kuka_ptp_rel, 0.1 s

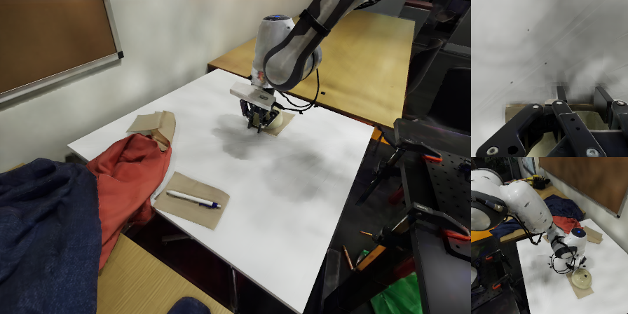R joints -25 61 4 -96 -8 158 85, 594 -221 15, 2 0 -100, 98 -21 1, 36. Camera 453 450 508, 21 -70 -69, -93 -36 9

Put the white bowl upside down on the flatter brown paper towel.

PTP_REL {A1 2.22, A2 -2.26, A3 -1.28, A4 -2.10, A5 -0.47, A6 -0.04, A7 1.94}
GRIP(76.0)
